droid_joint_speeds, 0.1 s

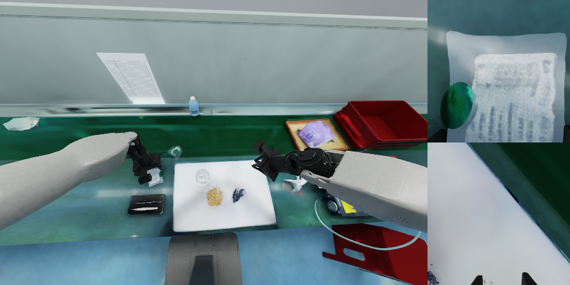R joints -38 -58 80 92 -48 -27 10, 501 -230 128, 30 39 -87, 79 -62 -1, 24. L joints 39 30 -75 -49 -47 -46 51, 517 236 -8, -24 -9 -97, -34 94 0, 72. Torso joints -79. Base. Camera 344 -34 609, 47 -5 -88, -3 -100 4

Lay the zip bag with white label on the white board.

[0.00, 0.00, 0.00, 0.00, 0.00, 0.00, 0.00, 0.73, -0.01, 0.04, 0.02, -0.08, 0.04, 0.02, 0.05, 0.24, 0.000, 0.000, 0.000, 0.00]
